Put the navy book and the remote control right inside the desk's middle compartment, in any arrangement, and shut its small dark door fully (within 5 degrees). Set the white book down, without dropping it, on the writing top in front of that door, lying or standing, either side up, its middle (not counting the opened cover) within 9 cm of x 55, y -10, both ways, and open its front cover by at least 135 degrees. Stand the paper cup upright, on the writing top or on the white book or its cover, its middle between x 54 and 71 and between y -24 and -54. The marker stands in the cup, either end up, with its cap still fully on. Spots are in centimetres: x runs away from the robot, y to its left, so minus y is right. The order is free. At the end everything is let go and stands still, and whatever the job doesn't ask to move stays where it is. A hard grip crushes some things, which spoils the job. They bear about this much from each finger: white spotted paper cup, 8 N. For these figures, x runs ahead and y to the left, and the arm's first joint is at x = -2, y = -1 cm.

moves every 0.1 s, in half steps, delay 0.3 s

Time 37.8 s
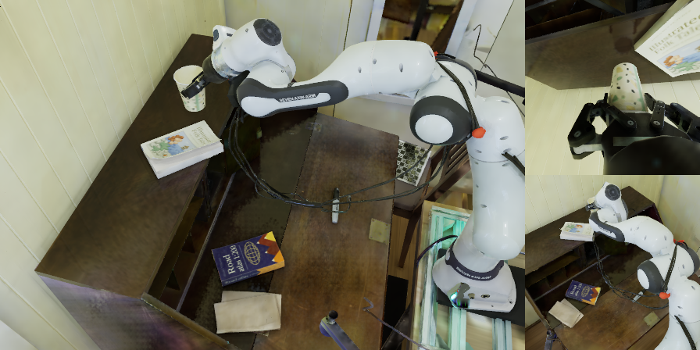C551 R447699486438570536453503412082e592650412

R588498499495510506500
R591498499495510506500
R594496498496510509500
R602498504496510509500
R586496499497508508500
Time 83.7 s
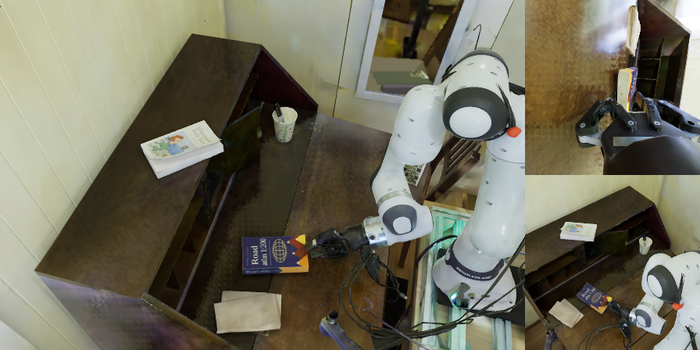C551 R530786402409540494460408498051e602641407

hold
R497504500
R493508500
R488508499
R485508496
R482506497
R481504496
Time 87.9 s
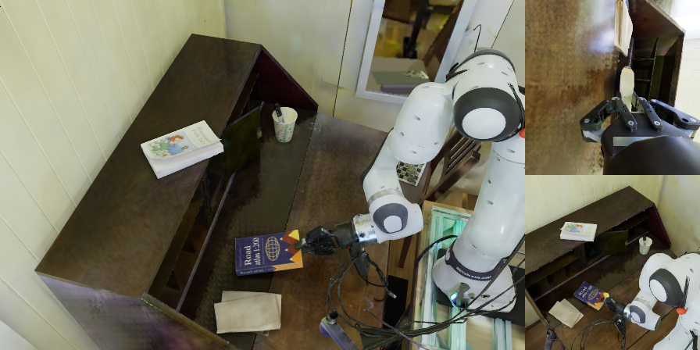C551 R521779401407537494463407498028e606638403

R498424533500506507490
R489446554500508507490
R483462572498512509490
R486476565498510506490
R479482577498510506490
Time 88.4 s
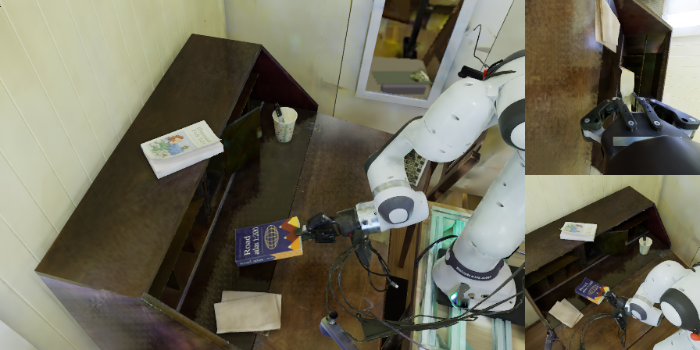C551 R521766404407536497464407498026e619632392

R472486584498510506490
R472490574496508505490
R467494580496508505490
R466496585496510505490
R470498573496508505490
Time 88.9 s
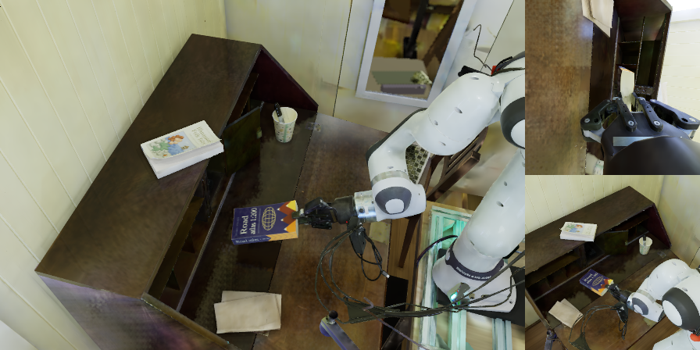C551 R519762416406533505467406500026e620632393

R469498582496508505490
R469500584496508505490
R471498576496506505490
R473500572496506505490
R475500564498504503490
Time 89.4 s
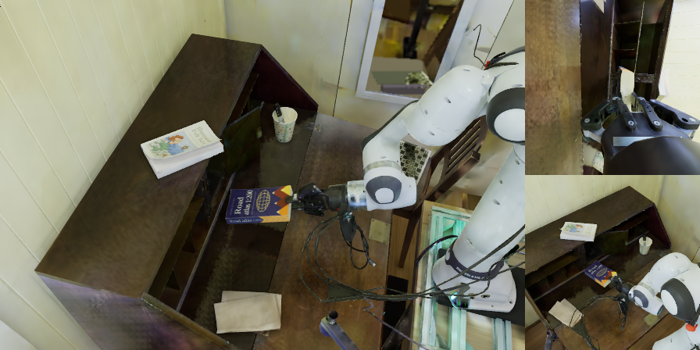C551 R515761429406531512470405502026e617633398

R477500558498504503490
R479500552
R483500545498502503490
R486500535
R490500530
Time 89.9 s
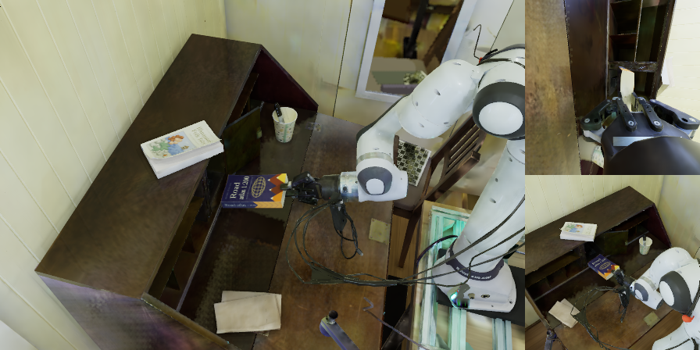C551 R511760440406529517471404504026e615635403

R488498529496500502490
R490498530
R489498532498500503490
R489498534
R491498528
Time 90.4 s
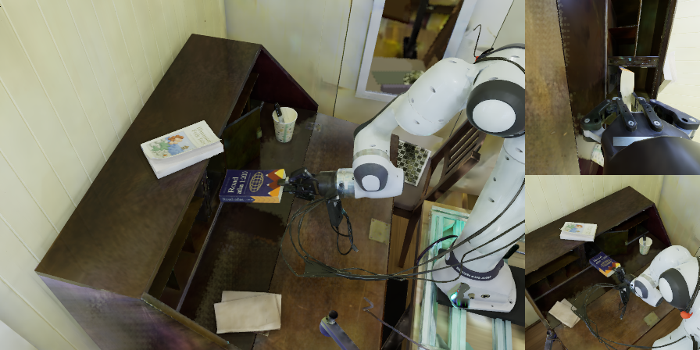C551 R509761444406529519472404505026e613636405

R493498522
R495500516
R495498514
R495498514
R496498512
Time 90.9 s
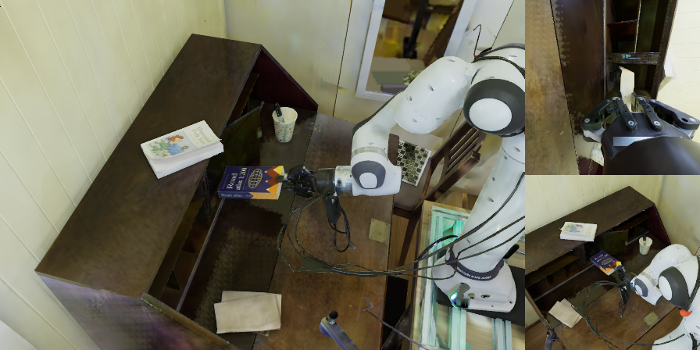C551 R508760447406528521472404505026e613636406

R498500509
hold
hold
hold
R498496499
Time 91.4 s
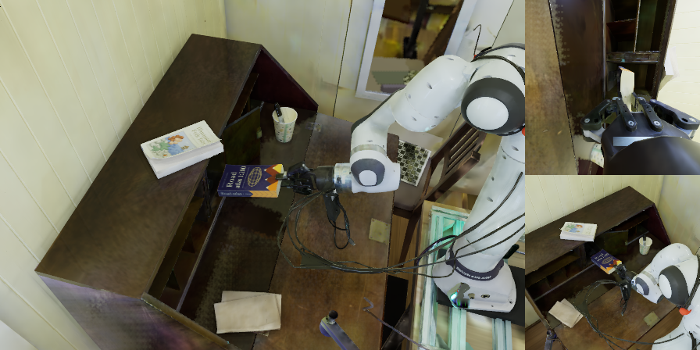C551 R508760449406528519472404506026e612637407

R498496499
R498496499
R500496497
R500496497
hold
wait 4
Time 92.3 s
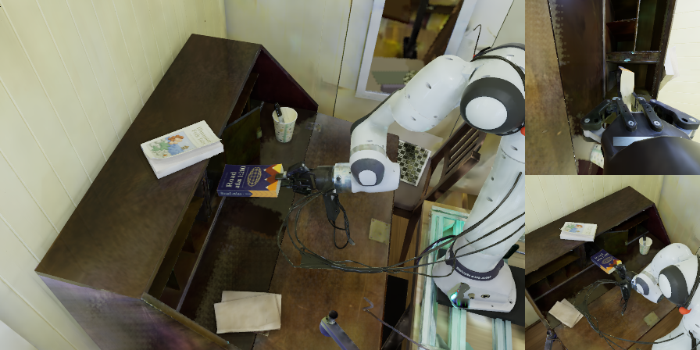C551 R508760449406528519473404506026e612637407

R476502505500502500490
R450506510
R422508517
R403516522
R394526528498504496490
R393532529499506494490
R392534531499506492490
R392534531500506493490
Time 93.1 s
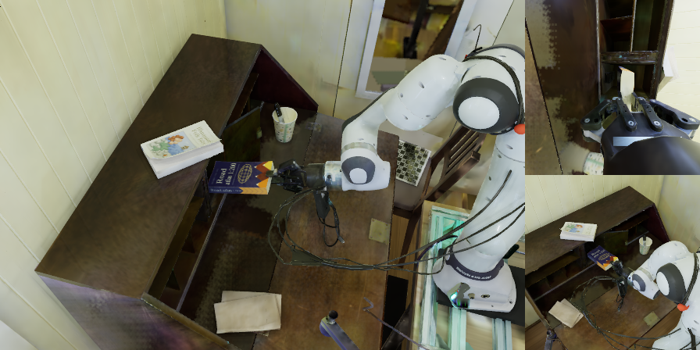C551 R499758451405525518476403505026e608639410

R392534531502506491490
R392534531502506491490
R393536529502506491490
R393536529503506492490
R393536529503506492490
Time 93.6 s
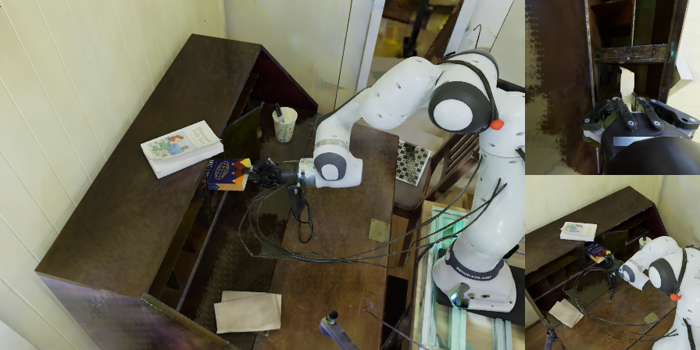C551 R481760455405525519476403507026e599646415

R398536529503506492490
R420534523503504492490
R430532520503504492490
R441530518502504491490
R446528515502504491490
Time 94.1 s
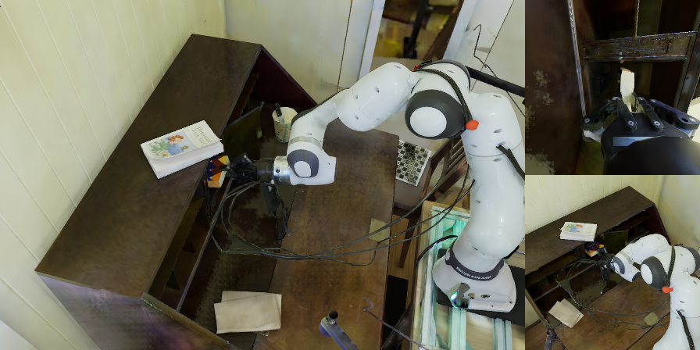C551 R463762460405525520476403507026e590655419

R452524511502504491490
R465524506502504491490
R471526506502504491490
R476528505502504494490
R476530505502504494490
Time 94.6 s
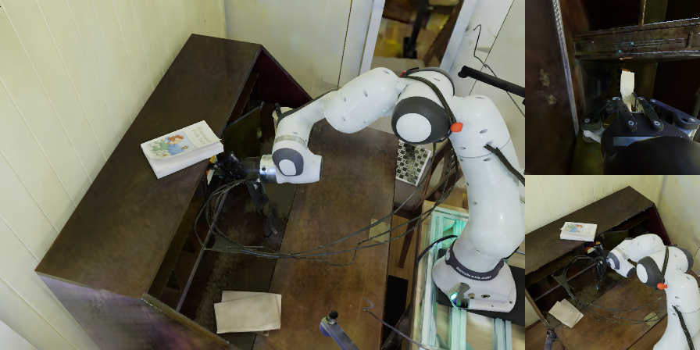C551 R454764462405525520476403507026e585661421

R479530504502504494490
R483532502503504492490
R488534503503504492490
R492532501503504492490
R492528501503504492490
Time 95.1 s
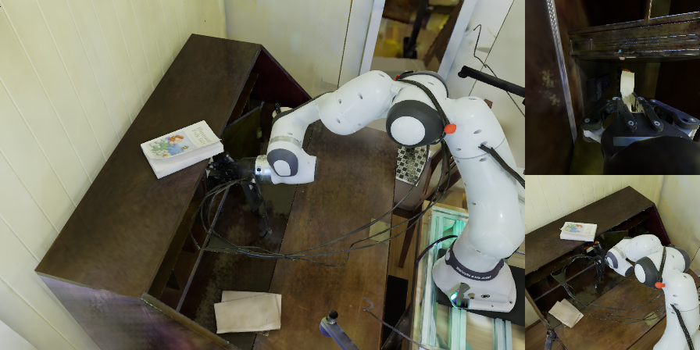C551 R451765463405525520476403507026e583664422

R493524502503504492490
R494520501502504494490
R494518501502504494490
R494516501502504494490
R494516501502504494490
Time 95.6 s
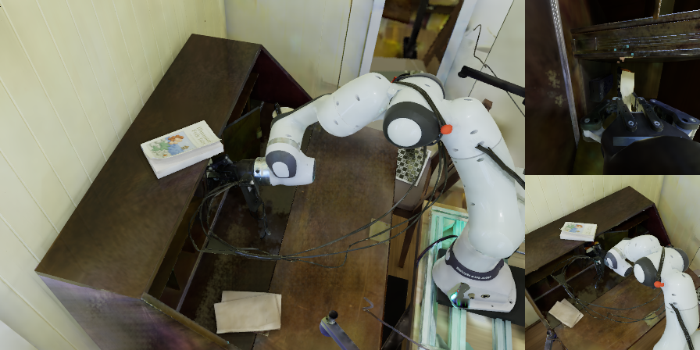C551 R450767463405525520476403507026e582666423

R496516499502504494490
R496512499502502494490
R497506500
hold
R502498504
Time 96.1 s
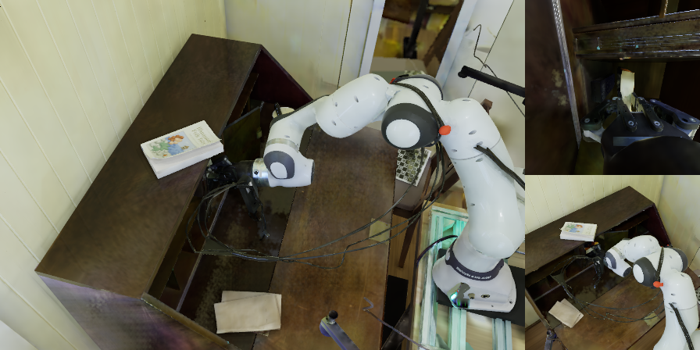C551 R450769463406527522474404507026e581666422

R503498502
hold
hold
hold
hold
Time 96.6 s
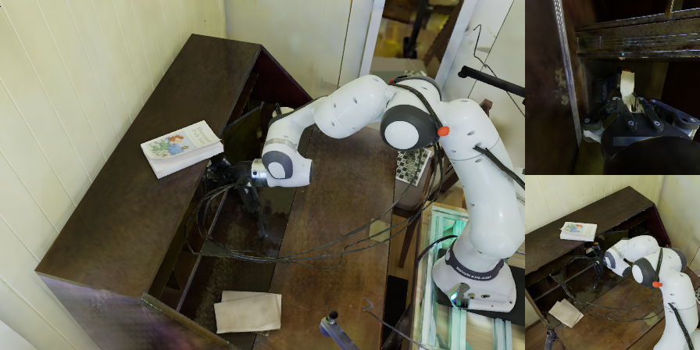C551 R449770463407528522473404507026e581667422

R501504498500500500523
R501510498500500500523
R501516498500500500523
R501520498500500500515
R501526498500500500506
R501528498
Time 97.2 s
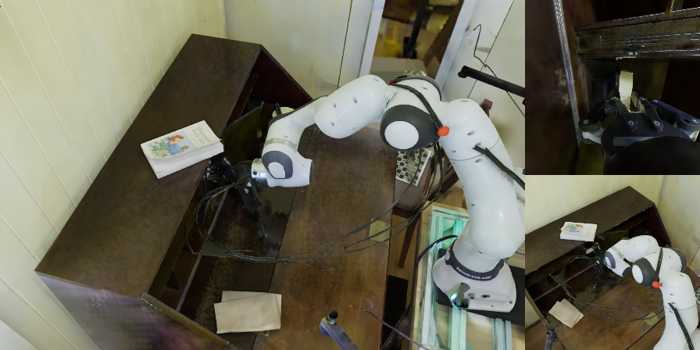C551 R449770464407528522473404507038e581667422

R498524499
R498518499
R497512500
R497508500
R497508500
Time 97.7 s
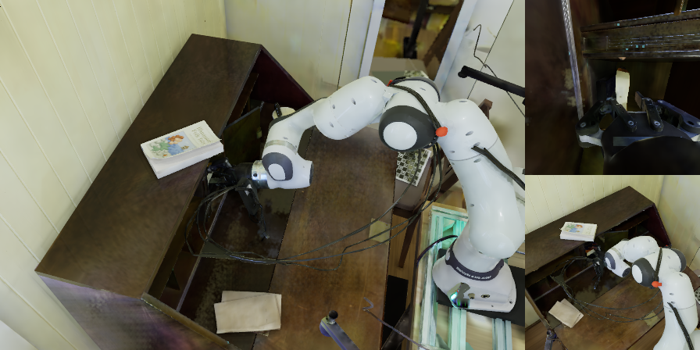C551 R450772463407529522472404507048e580668423

R497508500
R497508500
R497506500
hold
hold
hold
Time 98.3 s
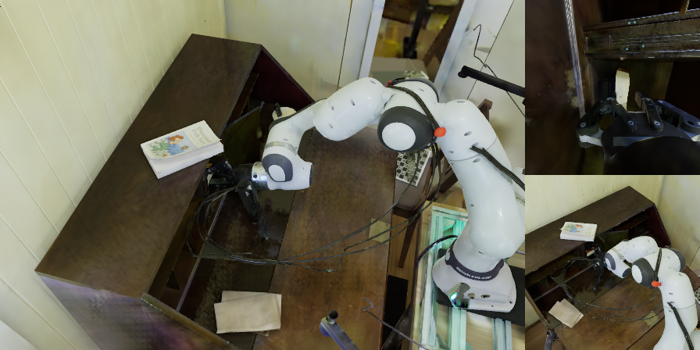C551 R450773463407528522472404507048e580669423

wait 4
R516494495
R532488491
R554484485
R574480481
R597472478
R614466478
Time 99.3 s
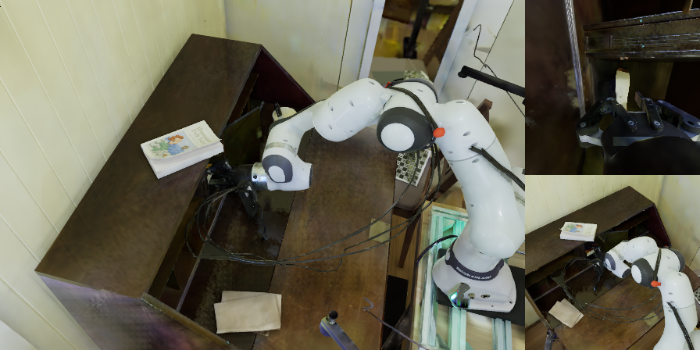C551 R450774463407528522473404507048e580669423

R606468480
R603458483501496498500
R600448483501490498500
R592424491504482498460
R584404498504476498460
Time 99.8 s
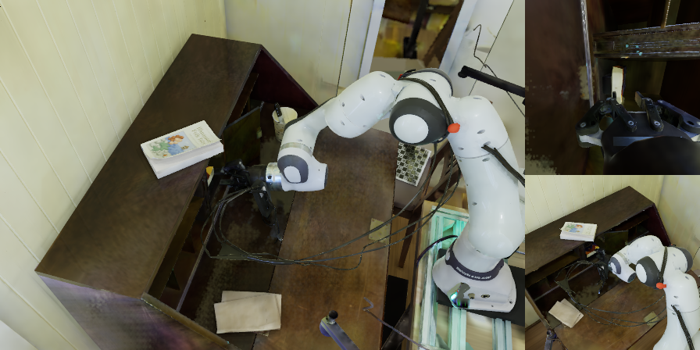C551 R461771462407528523473404507048e586661421

R577378508504468498460
R576360512505464496465
R576356515506462495474
R576360515506464492483
R573380523505464486493
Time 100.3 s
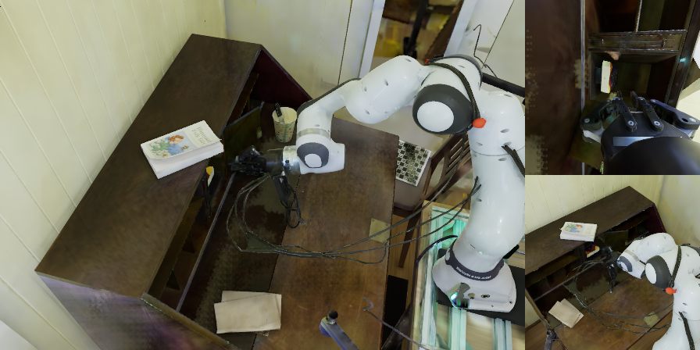C551 R472756464404526512473404498022e596650419

R567398528505466484500
R557430543501470478500
R543452560499474474500
R529474557495478476500
R519490567495480474500
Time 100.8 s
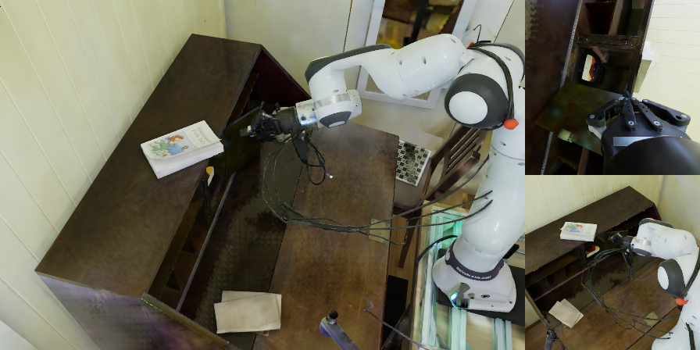C551 R481731472405531492471406484000e609640414

R514502578494482471500
R511510586494482471500
R507510593496482469500
R507512600494482468500
R505512584495486474500
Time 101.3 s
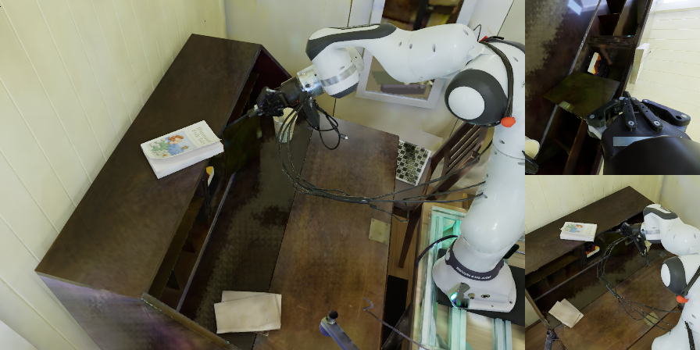C551 R487724484413544480460411478000e611641416

R502512587495488474500
R504512588496486472500
R505518584496486472500
R503524580496488475500
R498546559496492479500
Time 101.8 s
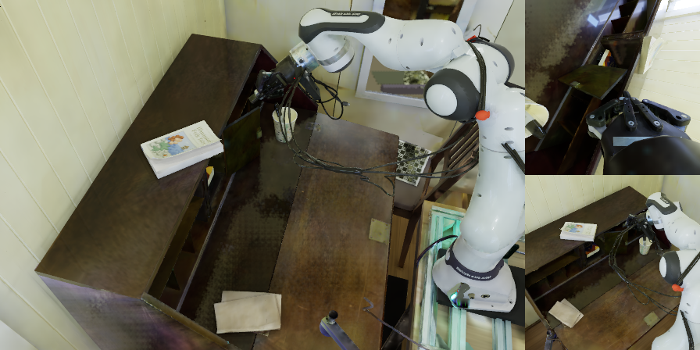C551 R488723499423557472449418473000e606648426

R495562539495496484500
R494568521497498488500
R496564512497500490500
R498552506499500492500
R499540504500500493500
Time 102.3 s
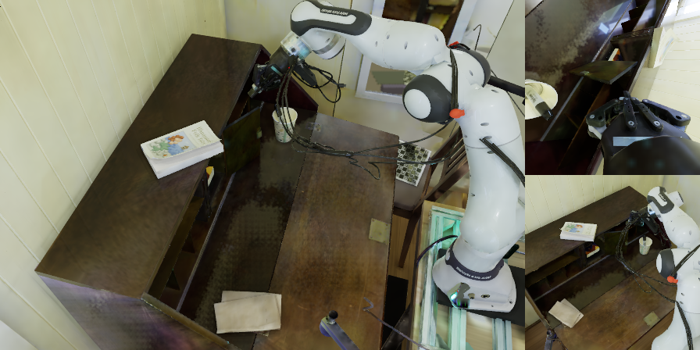C551 R487728508431564467443424469000e600658434

R503526510502502494500
R503524512
R503524512
R503528512
R502532511
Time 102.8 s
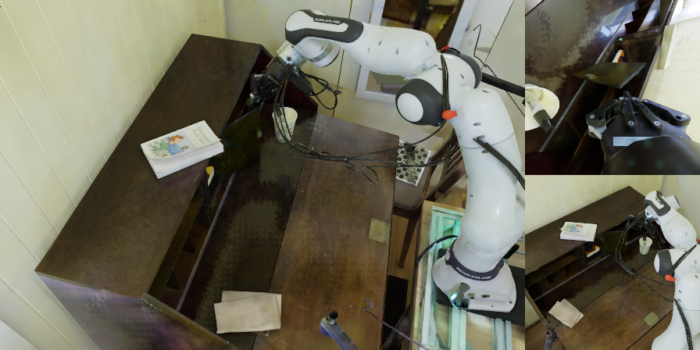C551 R485735506433565464442424470000e598662436

R502534511
R504528511
R506522512
R506516512
R508512513
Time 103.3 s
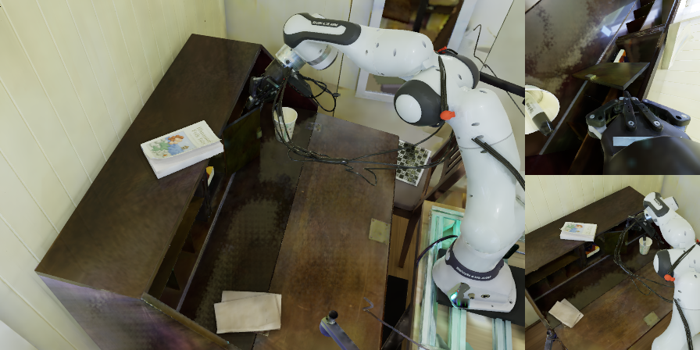C551 R484738506433565464442424470000e597663437

R508512513
R507512510
R508510506
R506506502
R504502501
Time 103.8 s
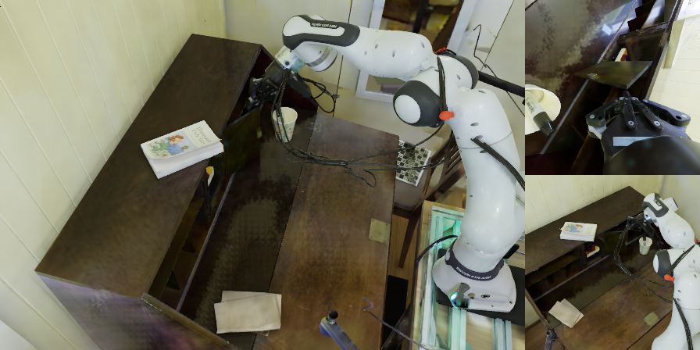C551 R484739507433566466441425470000e597663437

hold
hold
hold
hold
hold
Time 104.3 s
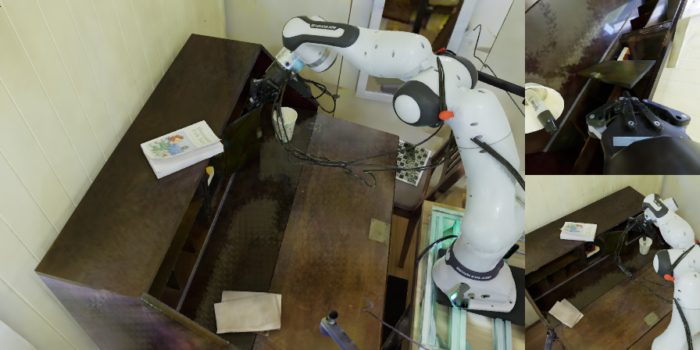C551 R485740508434567466440426470000e597664437

hold
R513496472497502500500
R527494448498502503500
R539494422496504505500
R545488407497506508500
R545486414497506508500
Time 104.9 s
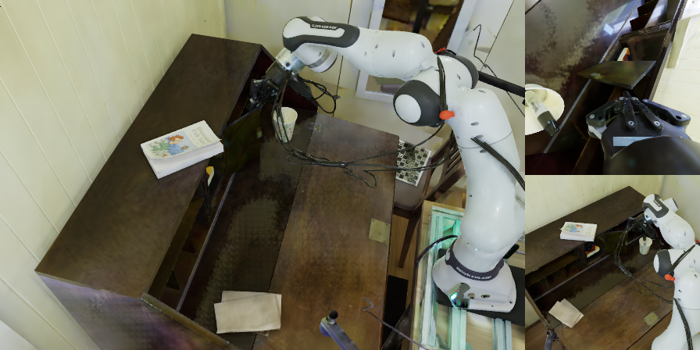C551 R485741507434567466440426470000e597663436

R543490403498506506500
R543492400499508504500
R537492415499508504500
R531500408499510504500
R524506405500510507500
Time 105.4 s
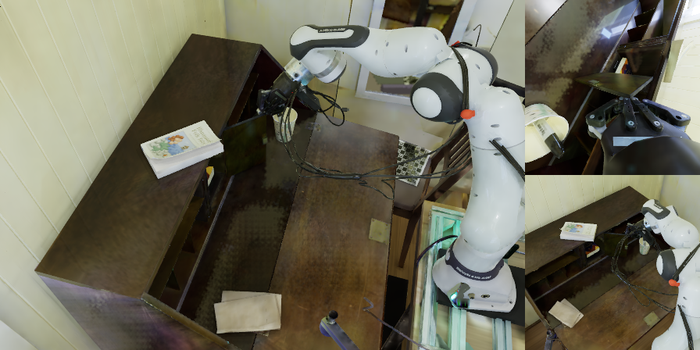C551 R491741494432565466441424473000e602652429

R519506419501510506500
R510510417501510506500
R503512417500512507500
R497510428500510507500
R488514426500510507500
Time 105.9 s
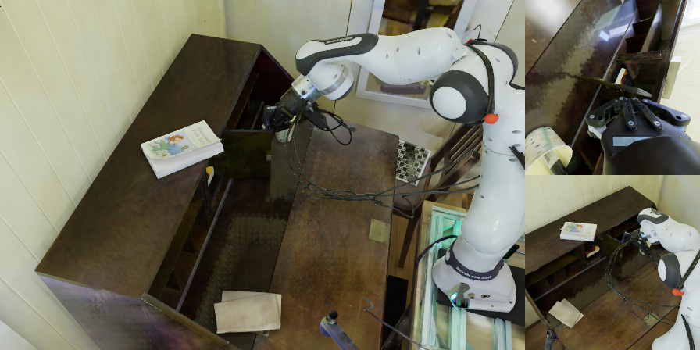C551 R494744479430564469440423476000e607644420

R480516427500510507500
R479512439500510507500
R467512440500510507500
R457512440501510508500
R461508453501510508500
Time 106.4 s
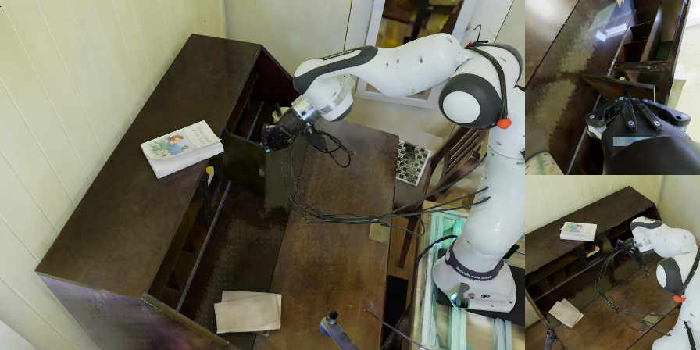C551 R492750465427562471441422479000e607641415

R448512456500510507500
R437518460500510507500
R439518471500510507500
R426524479498510509500
R414524488498512509500
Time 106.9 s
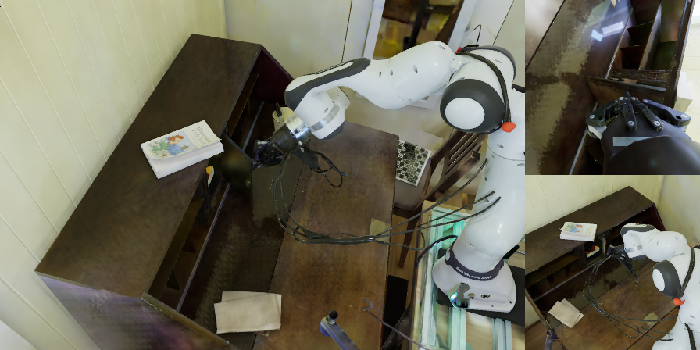C551 R485753453425560474442420482000e604642412

R417522497498510509500
R416522502500510507500
R420518507500510507500
R426514512501510508500
R433508512501510508500
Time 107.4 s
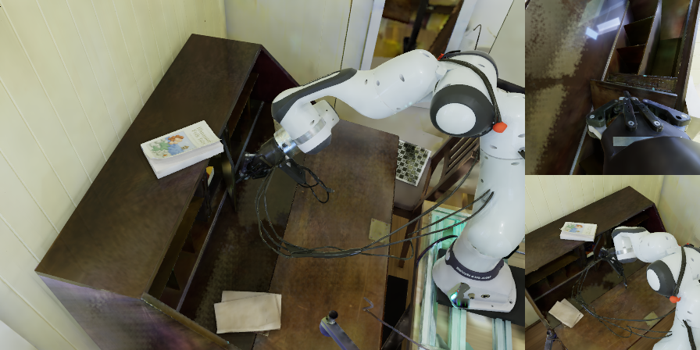C551 R475757446422558477443419485000e599645412

R439506514500510507500
R446502515500508507500
R454500515501508506500
R459500514501508506500
R460498513501508506500
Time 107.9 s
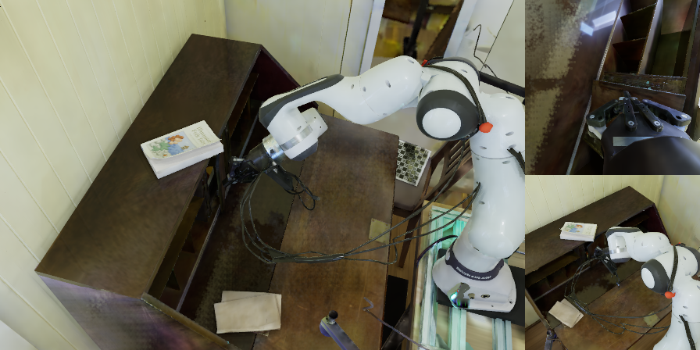C551 R466760445420557479445418487000e593650414

R459498511501506506500
R460498513501506506500
R466500512501506506500
R470500513500506503500
R476500512500506503500
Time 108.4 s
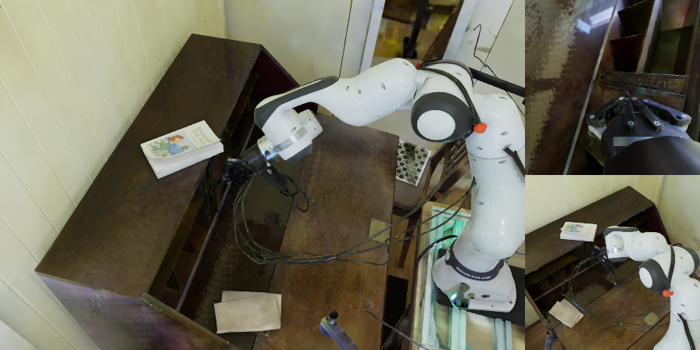C551 R462760445419556480446417488000e591652415

R479498512500506503500
R480498510500504503500
R480498510499504504500
R483498510
R488500509
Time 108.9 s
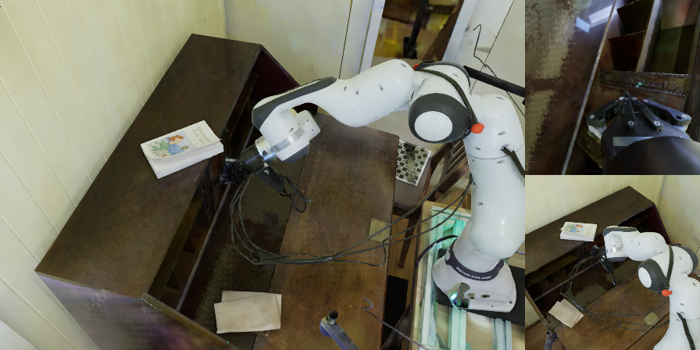C551 R461760445419556481446417488000e590653415

R494502508
R499500504
hold
hold
hold
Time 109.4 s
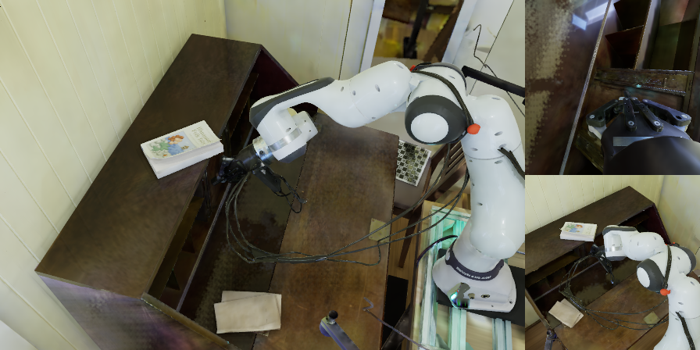C551 R458760446418554482447416489000e589654415

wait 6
R530488500490506497500
R557478501481514496500
R560478497479514494500
R580472493472516494500
R596468489466518492500
R582474487471514496500
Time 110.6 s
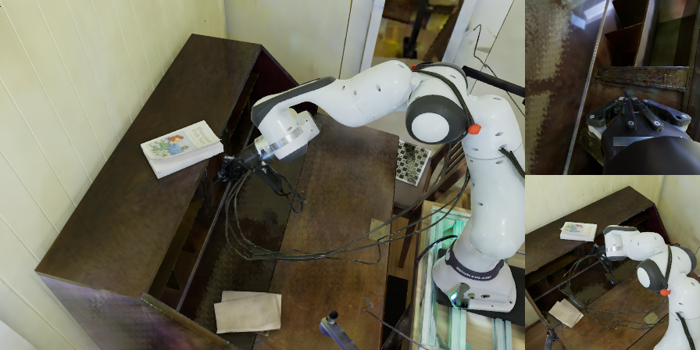C551 R460760448418554483446416494000e590653415

R574462485469514494500
R564452485466516495500
R552424487460518493500
R544402488458520493500
R540380490454522491500
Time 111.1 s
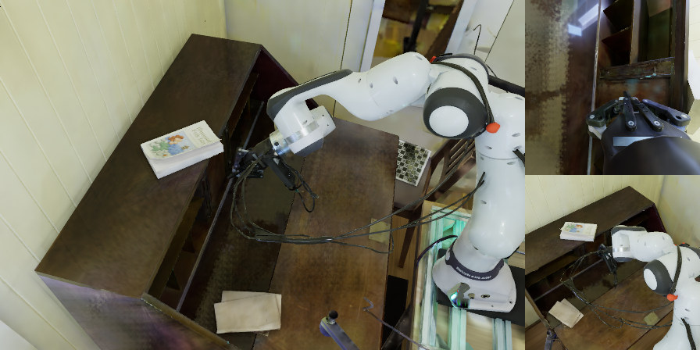C551 R471755450418554485444418512000e597646412

R539368492451524488500
R539366492450524487500
R539368492448526486500
R530388493448522483500
R521408496447518480500
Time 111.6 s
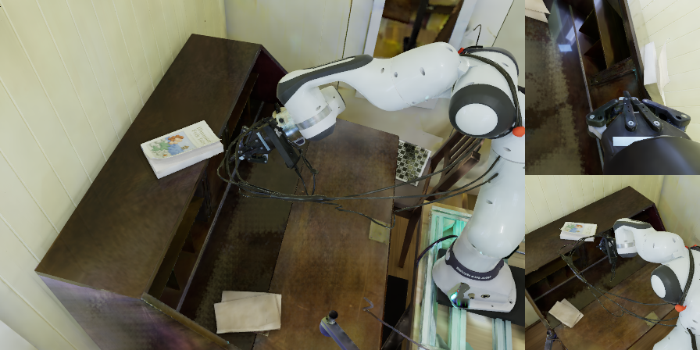C551 R474735452416553485446426540000e606639406

R506434502447512477540
R490450510445508476540
R472466517445504473540
R463478522448502473540
R464496521460500477540
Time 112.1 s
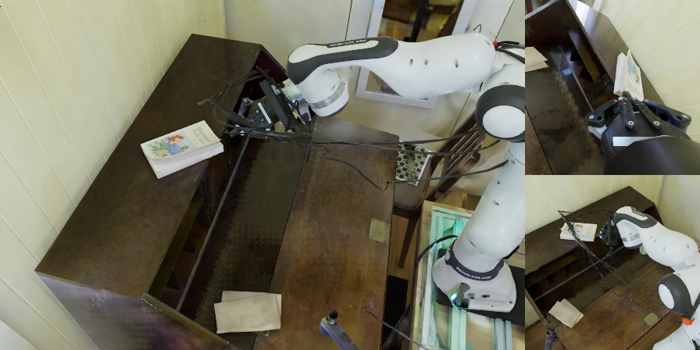C551 R475713452418554480448447567007e614634401

R464506521464500478540
R468510519467498480540
R471508516470498483533
R475506516475496484524
R482508514479496484515
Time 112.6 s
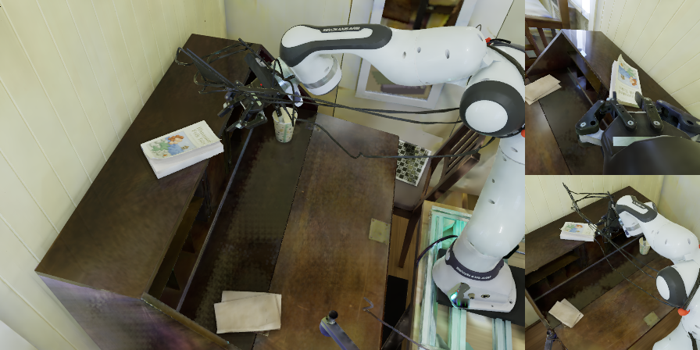C551 R470707455423555467446471579052e610637406

R485508514479498484506
R486508512479498484500
R487508510479498484500
R490510510482496487500
R496512509487496488500
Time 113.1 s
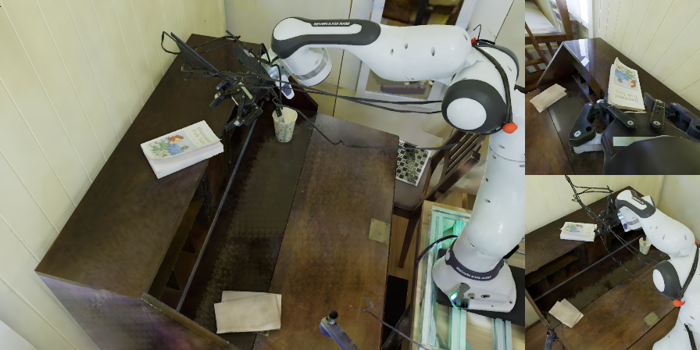C551 R465705457426555460444484581081e605641411

R501514508491498488500
R505514506493498490500
R508512503493498490500
R509512502494498491500
R505510504496498492500
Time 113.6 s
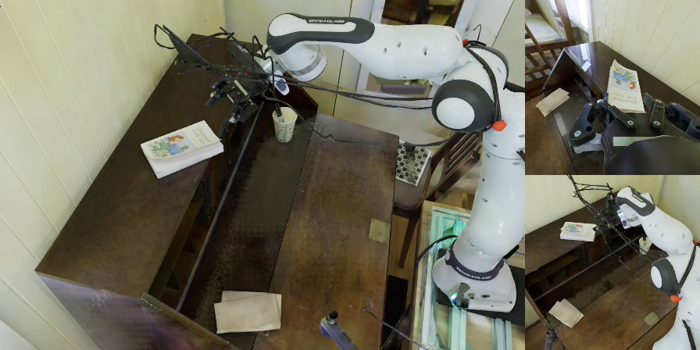C551 R463705458428554457443490582080e603644414

R503508502
R500504500
hold
R498500496
hold
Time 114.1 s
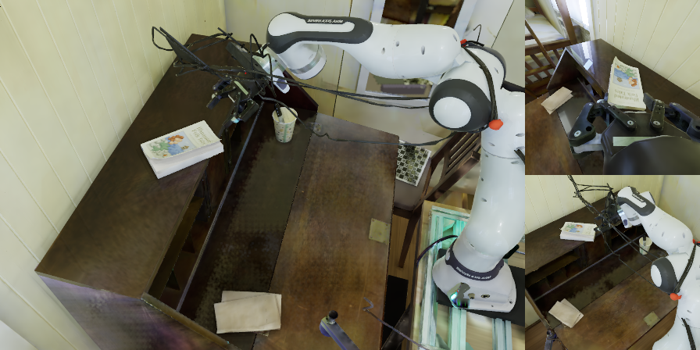C551 R464707459430556455442494582080e602644416

hold
hold
hold
hold
R478508513490508493500
